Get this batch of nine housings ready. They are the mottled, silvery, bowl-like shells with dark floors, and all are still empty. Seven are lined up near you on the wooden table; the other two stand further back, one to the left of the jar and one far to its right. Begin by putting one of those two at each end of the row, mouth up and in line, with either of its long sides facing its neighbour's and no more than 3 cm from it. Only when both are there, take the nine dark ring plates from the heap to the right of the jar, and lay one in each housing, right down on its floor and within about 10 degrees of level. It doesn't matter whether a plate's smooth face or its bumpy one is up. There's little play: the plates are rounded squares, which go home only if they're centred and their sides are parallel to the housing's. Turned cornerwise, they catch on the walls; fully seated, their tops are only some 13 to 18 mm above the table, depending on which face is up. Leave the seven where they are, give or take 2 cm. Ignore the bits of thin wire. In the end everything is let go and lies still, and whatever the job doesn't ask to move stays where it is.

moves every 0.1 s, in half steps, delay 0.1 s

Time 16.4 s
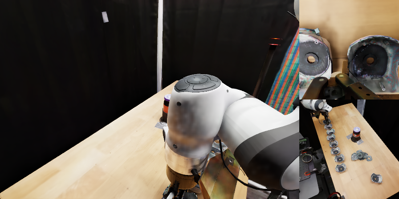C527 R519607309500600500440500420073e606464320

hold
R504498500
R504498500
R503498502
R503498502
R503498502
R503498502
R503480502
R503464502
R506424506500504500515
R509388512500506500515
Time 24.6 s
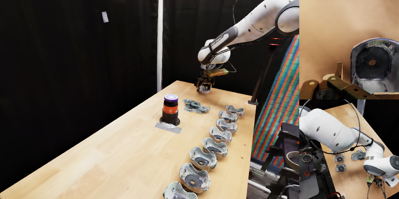C527 R595607493500600500406500466087e629490391

R501498498500500500460
R501498498500500500464
R501498498500500500474
R501498498500500500475
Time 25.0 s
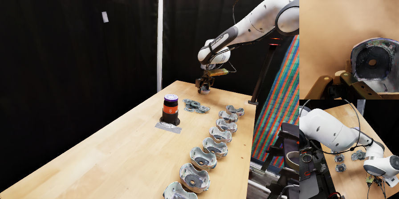C527 R595607493500600500406500466065e629490391

R501480498500498500475
R501460498500496500475
R509426482498488499490
R520396463498478499490
R551408407497470498490
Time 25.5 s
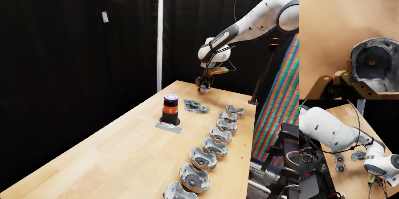C527 R594603494499600501407499463065e630487390

R580432357496462495490
R601462318496458495490
R610480295497456493490
R607488292496458495490
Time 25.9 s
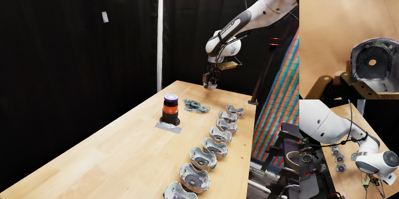C527 R602594482499600501415499447065e634471382

R599488298498460496490
R581482327499466497490
R569478355501470498490
R549478392502476501490
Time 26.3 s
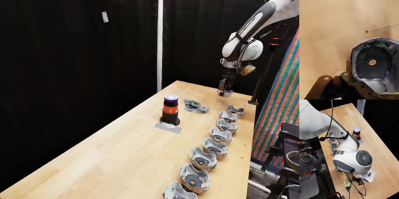C527 R616596457500600499426500432065e640456371

R537480420502482501490
R523482451503488499490
R512484472503492499490
R507486485
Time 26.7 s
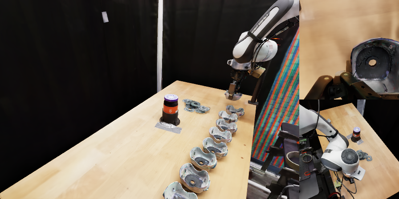C527 R621594446500600499432499427065e645450365

R504488493
R505490496
R505490496
R505490496
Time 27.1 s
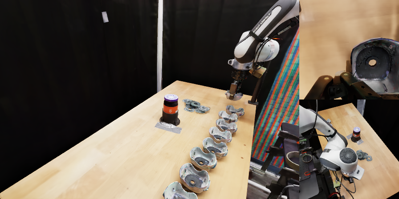C527 R621594445500600500433500426065e645449364

R503492495
R502494497
hold
hold
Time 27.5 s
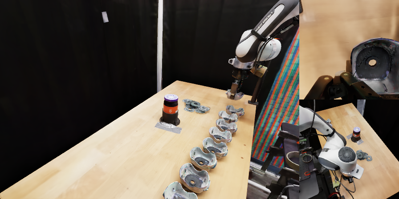C527 R621593445500600500434500425065e646448363

hold
R499504502
R499504502
R499504502
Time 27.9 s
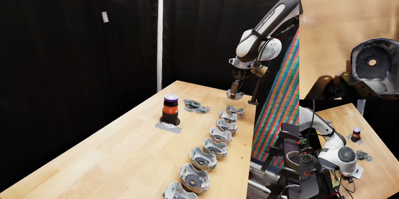C527 R621592444500600500434500425065e647448363

R501504503
R501504503
R501504503
R513510494500490500490
R527516486500478500490
R534538479498476499490
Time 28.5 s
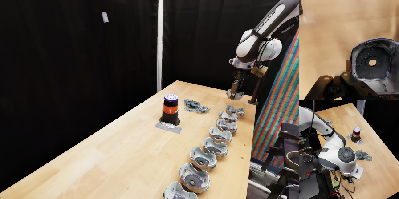C527 R622593444500600500434500424065e647448363

R534556474498478499490
R524560480500484500490
R513560487500490500490
R504550493499494502490
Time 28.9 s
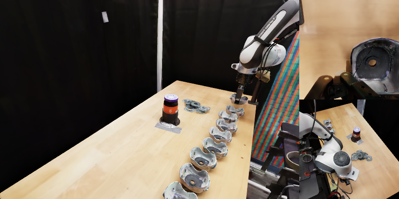C527 R627599441501600500441501419065e647449365

R499538497
R497528501
R498520503
R498516503
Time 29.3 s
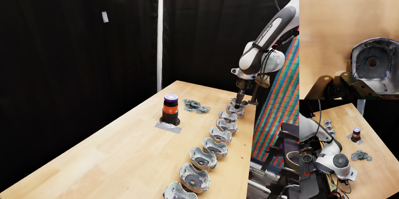C527 R627605439501600500442501419065e646451368

R498512503
R497510505
R497508505
R497506505501498503514
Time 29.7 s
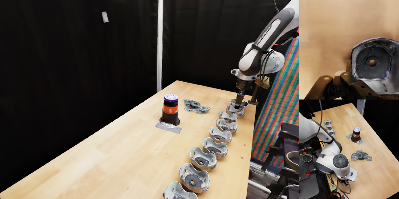C527 R627606439501600500442501418065e645452369

R497506505499498502509
R497506505499498502509
R498506503
R497506505
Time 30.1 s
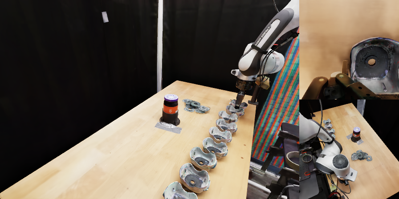C527 R627606439501600500442501418073e645452369

R497504505
R497502505
R498500503
hold
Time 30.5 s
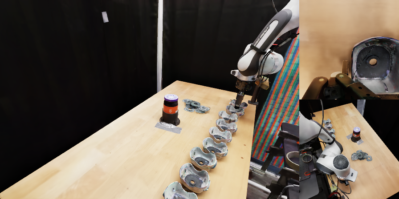C527 R627607440500600500443500418073e645453370

hold
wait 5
R503482499
R501464498
R492424498
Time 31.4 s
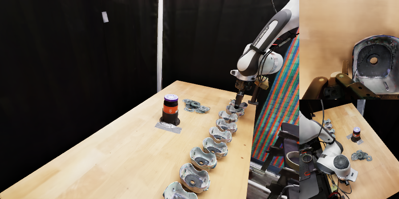C527 R627607440501600500443500418073e645452369

R483388497
R432386501499504502500
R386400503500506500500
R350430505500508500500
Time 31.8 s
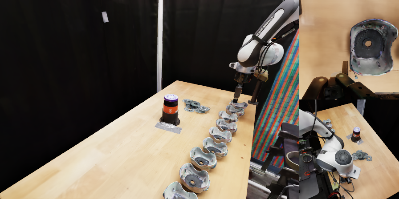C527 R624597442500600500443500418073e646449364

R333456509499508497500
R329474516499508495500
R331482524499508495500
R344490530499508495495
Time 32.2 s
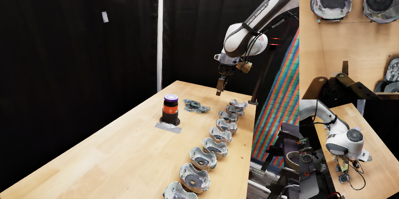C527 R595586442497600500441499420073e641449360

R355494534500508493495
R382496533500508493495
R401498532500508493500
R432500527500506493500
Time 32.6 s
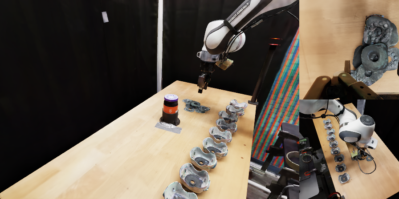C527 R572583444497600500439498421068e632454362

R453500523500506493500
R477502519500504493500
R493502515501504494500
R503502511500504496500
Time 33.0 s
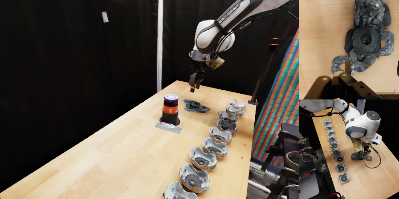C527 R564583446498600500438498422067e628458364

R506500509500504496500
R508500507500504496500
R508498507
R507500504
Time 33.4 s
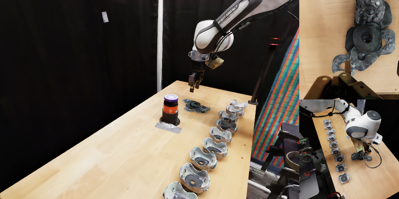C527 R563583447499600500437499422067e627459364

R505500503
hold
hold
hold
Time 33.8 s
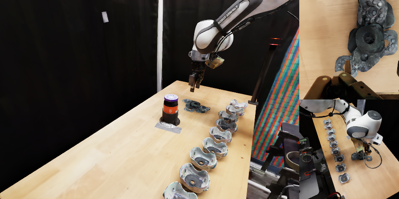C527 R564583447500600500436500423067e627459365

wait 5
R503518495503494502500
R507536488507488504500
R511566478514478508500
R517590468519470511500
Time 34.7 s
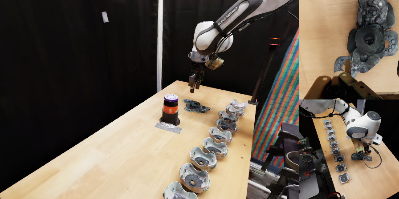C527 R564586447500600501438501422067e627459365

R519590469515472509500
R520578475512478507500
R514554488509486505500
R509536496507490504500
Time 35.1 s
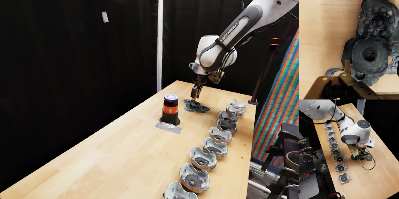C527 R565599443496600507446503416067e625461367

R506522501504492505500
R505516503504494505500
R505510503504496505500
R505508503505496503500
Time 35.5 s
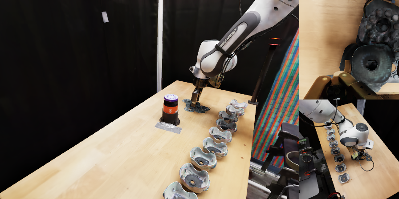C527 R566603442495600507448504415067e625463368

R503506502505496503500
R503504499505496503500
R503502499503496502500
R503500499503496502500
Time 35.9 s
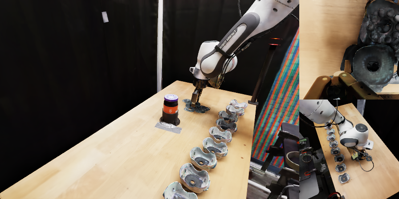C527 R566604443495600508448504415067e624464369

R504500500503496502500
R504500500503496502500
R504500500
R505500499
R504500498
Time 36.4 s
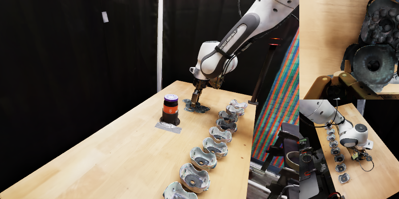C527 R566604443494599508449504414067e624464369

R504498498
R503496499
R503496499
R501496498
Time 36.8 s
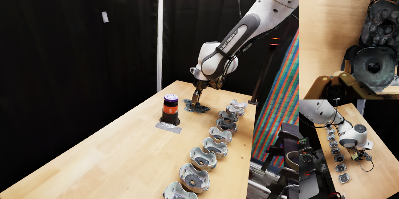C527 R566605443494599509450505414067e624464369

R501496498
R499496497
R499496497
R501496498500500500472
R501498498500500500472
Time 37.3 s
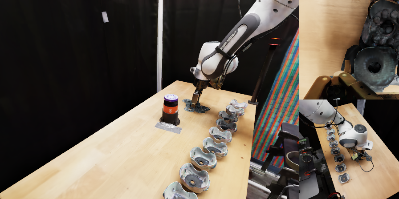C527 R566604443494599509449505414066e624464368

R501498498500500500475
R501500498500500500485
R501486498500500500487
R501470498500500500487
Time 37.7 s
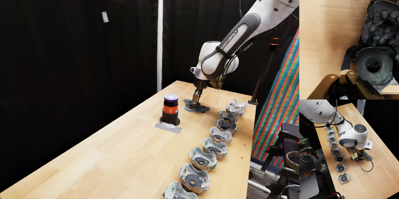C527 R566604443494599509449505414053e625463368

R516442496498502499487
R535422493497504498490
R584424488493506496490
R629432484491508495490
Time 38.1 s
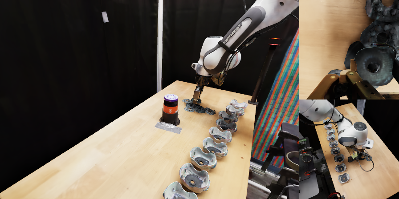C527 R567599443493599510449505414053e627460366

R663456482490508494490
R680474480488510493490
R683494480487510494490
R677506481489510495490
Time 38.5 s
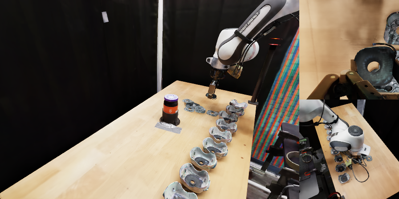C527 R591591443497600507444504417053e638451362

R658516483490508497490
R641518487492506498490
R612520493495506497490
R590520498
